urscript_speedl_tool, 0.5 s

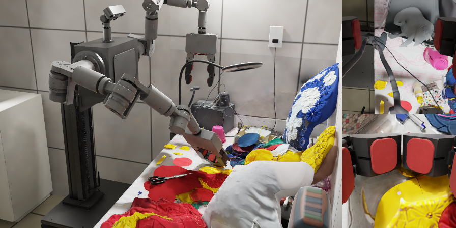R 230 881 1705, 40 78 47, 76 0 -65, 1. L 168 601 2187, -2 100 -3, 95 1 -31, 106. Camera 890, 0 34 94, 100 0 0

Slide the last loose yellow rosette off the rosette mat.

speedl(in_tool([-0.009, -0.030, -0.005, -0.09, 0.00, 0.11]), a=5) # right
rq_move(255) # right
speedl(in_tool([0.000, 0.000, 0.000, 0.00, 0.00, 0.00]), a=5) # left
rq_move(0) # left
